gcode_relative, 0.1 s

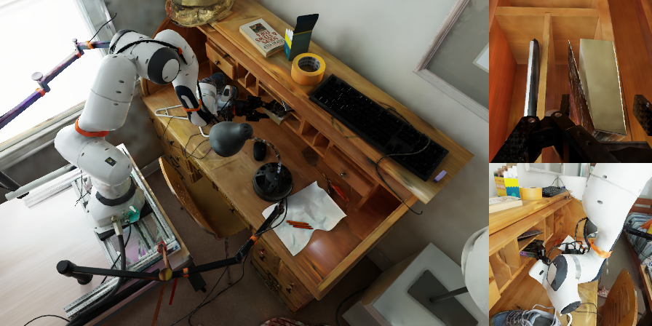R 674 8 348, 75 -66 -3, -3 1 -100, 67. Camera 85 -674 1446, 28 42 -86, 83 -56 0

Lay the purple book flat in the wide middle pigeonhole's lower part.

G91 G1 X0.0 Y-0.4 Z0.0 A0.0 B0.0 C0.0 S66.8
